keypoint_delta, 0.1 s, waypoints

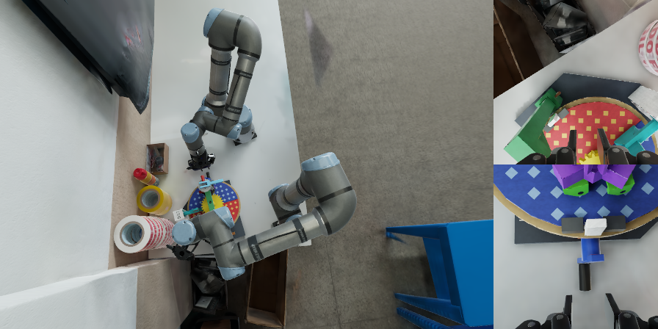R -217 1331 346, 8 96 -27, -96 0 -27, 34. L -198 1157 13, 0 100 0, -90 0 44, 23. Camera 1429, 0 96 26, 100 0 0

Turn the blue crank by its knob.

R500523493507498503498500500 L501500500494500502502501498
